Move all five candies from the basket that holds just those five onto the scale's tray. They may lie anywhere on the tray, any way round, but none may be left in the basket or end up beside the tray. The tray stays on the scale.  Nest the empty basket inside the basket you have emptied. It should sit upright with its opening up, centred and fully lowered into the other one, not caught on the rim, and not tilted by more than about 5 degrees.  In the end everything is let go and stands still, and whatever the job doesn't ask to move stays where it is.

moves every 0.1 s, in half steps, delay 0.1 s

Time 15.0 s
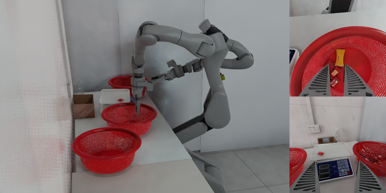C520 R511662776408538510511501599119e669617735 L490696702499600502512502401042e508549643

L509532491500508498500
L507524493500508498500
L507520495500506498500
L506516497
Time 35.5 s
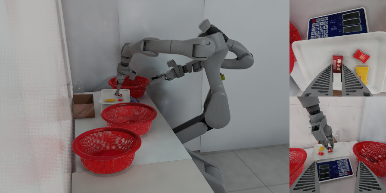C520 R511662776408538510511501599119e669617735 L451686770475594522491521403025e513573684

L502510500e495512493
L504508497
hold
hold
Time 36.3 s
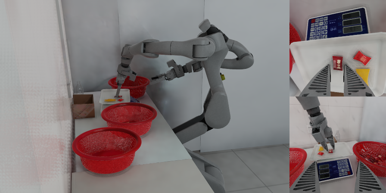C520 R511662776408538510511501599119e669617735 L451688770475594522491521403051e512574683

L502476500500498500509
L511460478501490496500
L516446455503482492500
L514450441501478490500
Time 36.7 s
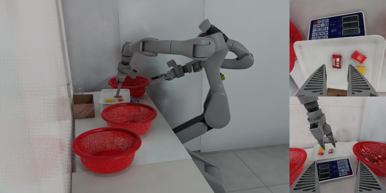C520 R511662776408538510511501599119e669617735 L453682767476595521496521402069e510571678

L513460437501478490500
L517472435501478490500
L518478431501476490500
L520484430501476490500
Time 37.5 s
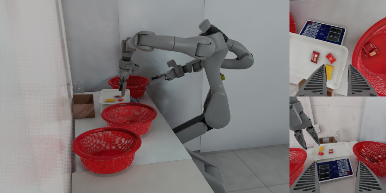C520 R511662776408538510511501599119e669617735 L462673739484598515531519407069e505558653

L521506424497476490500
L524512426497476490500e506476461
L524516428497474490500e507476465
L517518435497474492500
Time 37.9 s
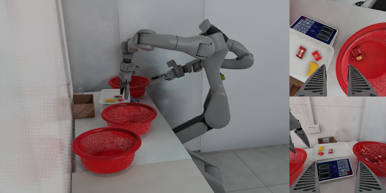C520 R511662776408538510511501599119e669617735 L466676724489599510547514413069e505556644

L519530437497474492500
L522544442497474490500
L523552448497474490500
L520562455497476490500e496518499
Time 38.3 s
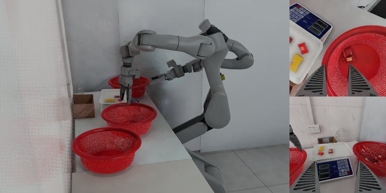C520 R511662776408538510511501599119e669617735 L469682714492599507561510421069e505557640

L519570461497476490500e493524505
L510560470495478495500
L512556474495482495500
L513550478497486494500
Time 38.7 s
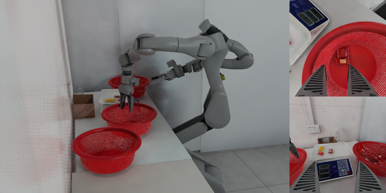C520 R511662776408538510511501599119e669617735 L471693707496600504573505432069e504562640

L512542482497488496500
L510536484497490496500
L510530486497492496500
L508524489497494496500
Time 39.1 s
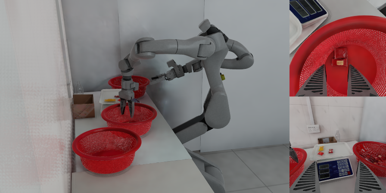C520 R511662776408538510511501599119e669617735 L472701705498600502578503437069e503566640

L507520491
L507516491498496498500
L507512493
L505512495
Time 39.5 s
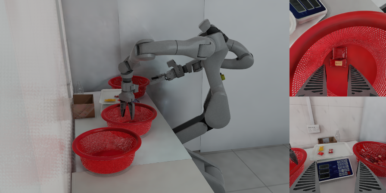C520 R511662776408538510511501599119e669617735 L473704703499600501579501439069e503568641

L503514495
L503514495
L506514497
L504510497
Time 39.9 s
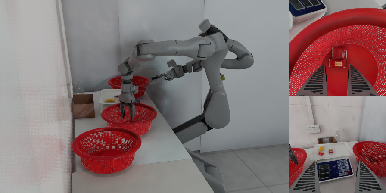C520 R511662776408538510511501599119e669617735 L473706703499600501580501440069e503569641

L503506495
L504504497
L504502497
L504502497
L504502497
hold
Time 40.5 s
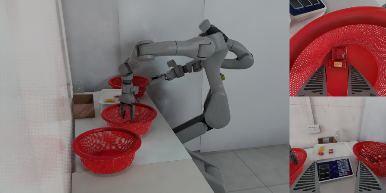C520 R511662776408538510511501599119e669617735 L473707703500600501580501440069e503570642

hold
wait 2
L500514500
L500524500
L500526500
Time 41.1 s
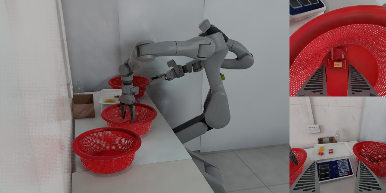C520 R511662776408538510511501599119e669617735 L473708703500600501580501440069e503571642

L500520502500502500500
L500518502
L500514500
L498512500
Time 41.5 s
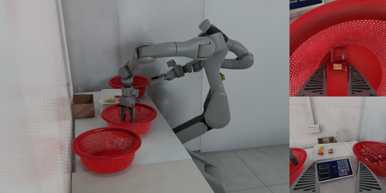C520 R511662776408538510511501599119e669617735 L474712703500600501580501439069e502573643

L498512502500502500500
L498512502
L500512502
L500508500
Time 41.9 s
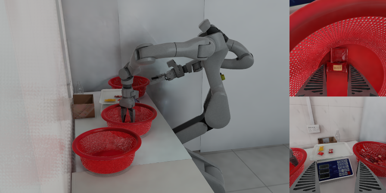C520 R511662776408538510511501599119e669617735 L473714703500600501579501439069e502574643

L500504500
hold
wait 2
L498502500500502500495
L498502500500502500495
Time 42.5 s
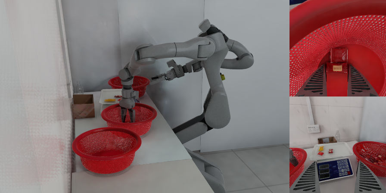C520 R511662776408538510511501599119e669617735 L473715703500600501579501439069e502575643

L500500500500500500492
L502500500500500500492
L502500500500500500492
L500500500500500500492
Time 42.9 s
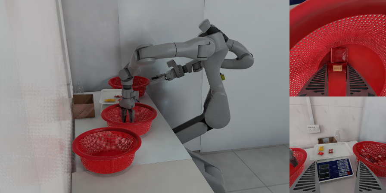C520 R511662776408538510511501599119e669617735 L473715703500600501579501438056e502575644

L500500500500500500492
L500500500500500500492
L500500500500500500495
L500500500500500500495
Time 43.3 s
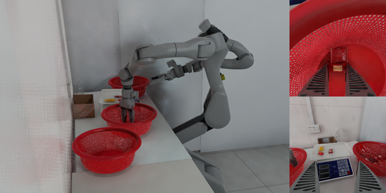C520 R511662776408538510511501599119e669617735 L473715703500600501579501438054e502575644

L500500500500500500506
hold
hold
hold
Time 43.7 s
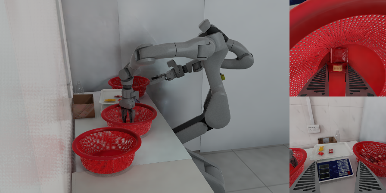C520 R511662776408538510511501599119e669617735 L473715703500600501579501438054e502574643

L500476500
L498454500
L495422507505500503500
L496402513507500507500
L494386515509500509500
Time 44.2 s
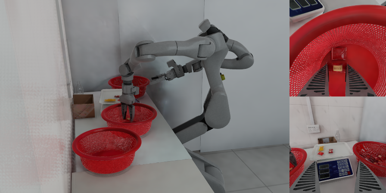C520 R511662776408538510511501599119e669617735 L473702704498600503578504438054e504567639

L492378517509498509500
L486390540510498511500
L481406563512500512500e508470499
L484438571510500511500e500492514
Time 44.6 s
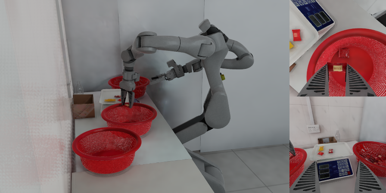C520 R511662776408538510511501599119e669617735 L471683710491599509578512439054e506557635

L485466565507500507500
L487484566505500505500
L484486571507500507500
L486488573507502507500
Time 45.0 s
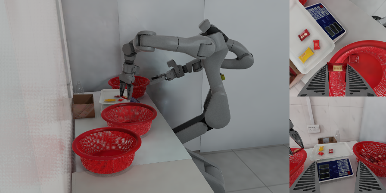C520 R511662776408538510511501599119e669617735 L468675723485598514577520440054e506557640

L486492573507500505500
L485494575507500505500
L486498573505500505500
L487498575505500507500
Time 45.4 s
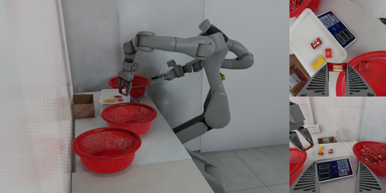C520 R511662776408538510511501599119e669617735 L464674739481596519576527441054e505559650

L485498577507502507500e499526551
L487500575507502505500e501528548
L490506572505500503500
L491504576505502505500
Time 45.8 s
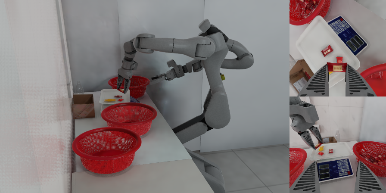C520 R511662776408538510511501599119e669617735 L460673752477595522575532442054e505563659

L489502578507502507500
L489504578507502507500
L489506578507502505500
L489506578507502505500
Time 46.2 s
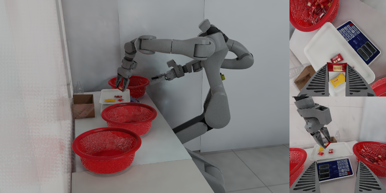C520 R511662776408538510511501599119e669617735 L457674766472592526573538444054e507567670

L490510574507502505500
L494516568507502505500
L496514553505502503500
L499520536505502503500
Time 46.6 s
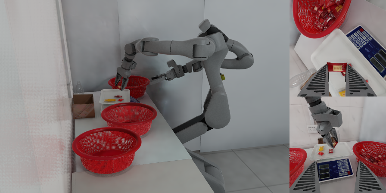C520 R511662776408538510511501599119e669617735 L453677780468590530572543445054e511572681

L499526522e504532512
L502528514e503532508
L506526513502500500500
L506520511
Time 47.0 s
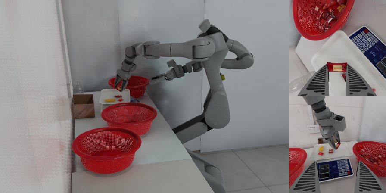C520 R511662776408538510511501599119e669617735 L453682783467589531571545446054e513577684

L501512510
L499510508
L499510508
L499508506
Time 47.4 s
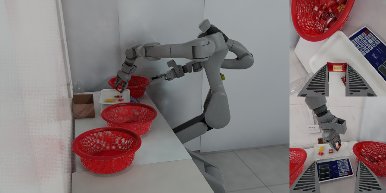C520 R511662776408538510511501599119e669617735 L453684784467589532571546446054e513579685

L499508506
L499508506
L499506506
L501502504
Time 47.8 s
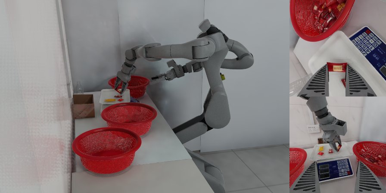C520 R511662776408538510511501599119e669617735 L452685784467589532571546446054e514580686

Le495506493
Le495506493
L504502501
hold
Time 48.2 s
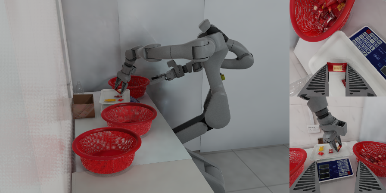C520 R511662776408538510511501599119e669617735 L452685785467589532570546446054e514581686

hold
L500498502502500502520
L500496502502500502520
L500488498500500500513
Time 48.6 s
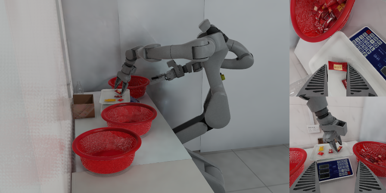C520 R511662776408538510511501599119e669617735 L452685785466588532570546446066e514581685

L500476498
L506462475498498498500
L515456451497498494500
L517460437497498492500
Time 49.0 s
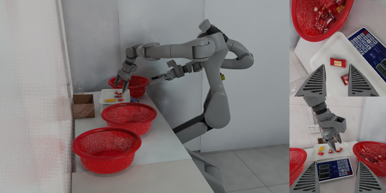C520 R511662776408538510511501599119e669617735 L454681782468590531571544445073e512578682

L516468431495496493500
L517474433495496493500
L519480435495496495500
L520484430495496495500
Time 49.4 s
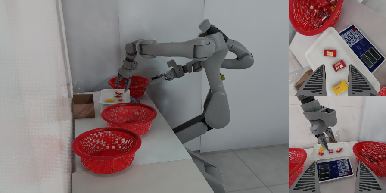C520 R511662776408538510511501599119e669617735 L458676769472592527574538445073e507572671

L522488430495496493500e484492442
L520490430495496493500e486494441
L522496430495496493500
L522496430495496495500
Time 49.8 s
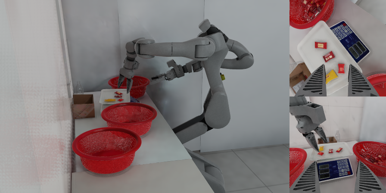C520 R511662776408538510511501599119e669617735 L463674755477595522578532446073e504570660

L522494430495498495500
L522496428495498493500
L522502426495496493500
L523506424493496493500
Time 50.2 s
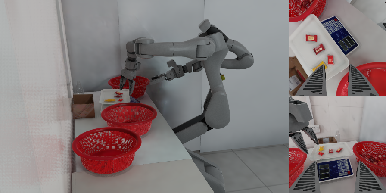C520 R511662776408538510511501599119e669617735 L469673740482597518580525446073e503567649

L526506426493496493500e504476455
L524510430495496493500e506476459
L516510431495496495500
L521516432493496493500
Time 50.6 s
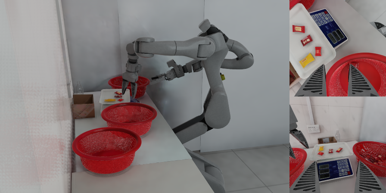C520 R511662776408538510511501599119e669617735 L474676726487598513583518447073e504565641

L523530438493496491500
L520542443493496491500
L523548446493496491500
L521558463493498491500
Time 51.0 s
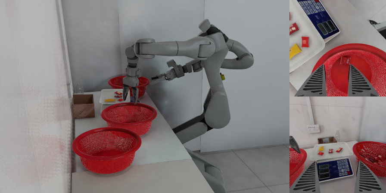C520 R511662776408538510511501599119e669617735 L477682715491599508585512449073e504566637

L517568475493498493500e494522513
L510564482495498495500e495522519
L509554491497498494500
L507548495
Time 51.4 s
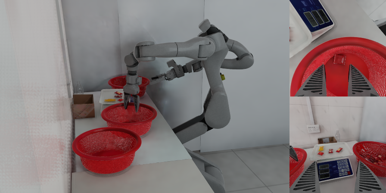C520 R511662776408538510511501599119e669617735 L479694710496600504587505450073e503570638

L509542495497500496500
L507534495
L504526497498500498500
L502522498
